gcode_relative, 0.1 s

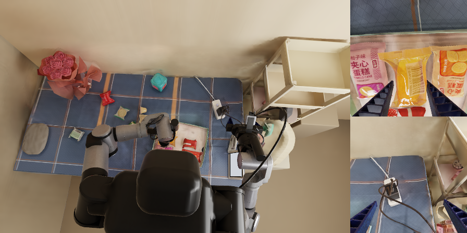R 392 -352 231, 83 0 -55, 1 -100 0, 103. L 299 14 39, 0 0 -100, 99 -16 0, 52. Camera 73 -32 1234, 29 1 -96, 7 -100 1

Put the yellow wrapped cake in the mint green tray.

T2 G91 G1 X-0.9 Y0.6 Z-1.3 A0.0 B0.0 C0.0 S64.6
